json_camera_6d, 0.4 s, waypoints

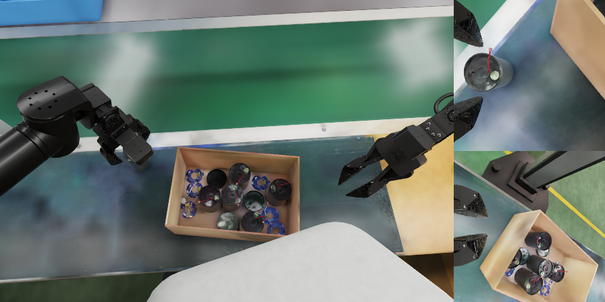R 271 82 686, -53 57 63, -48 -81 33, 23. L -262 0 842, 0 37 93, -69 67 -27, 74. Camera 861, 0 -38 -93
{"right": {"position": [0.271, 0.082, 0.686], "rotation": [-0.700, 0.131, -0.702, -0.483, -0.811, 0.330], "gripper": 0.023}, "left": {"position": [-0.262, 0.000, 0.842], "rotation": [0.719, 0.645, -0.258, -0.695, 0.668, -0.266], "gripper": 0.074}}

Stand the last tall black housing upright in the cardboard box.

{"right": {"position": [0.271, 0.082, 0.686], "rotation": [-0.701, 0.130, -0.701, -0.482, -0.811, 0.331], "gripper": 0.022}, "left": {"position": [-0.261, 0.005, 0.854], "rotation": [0.719, 0.644, -0.260, -0.695, 0.668, -0.267], "gripper": 0.074}}
